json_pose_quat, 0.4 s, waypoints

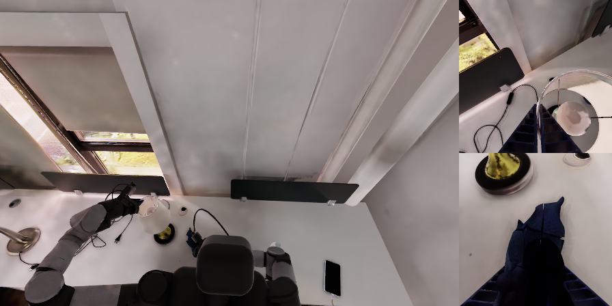R 317 172 42, 38 61 -70, 80 -60 -9, 56. L 422 435 365, 68 -31 -66, -49 -86 -11, 6. Camera -79 -41 1293, 68 3 -73, 5 -100 0
{"right": {"position": [0.317, 0.172, 0.042], "rotation": [0.211, -0.832, -0.396, -0.327], "gripper": 0.056}, "left": {"position": [0.422, 0.435, 0.365], "rotation": [0.057, 0.875, -0.254, 0.408], "gripper": 0.006}}

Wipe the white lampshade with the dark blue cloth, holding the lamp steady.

{"right": {"position": [0.295, 0.181, 0.114], "rotation": [0.203, -0.754, -0.492, -0.385], "gripper": 0.016}, "left": {"gripper": 0.000}}
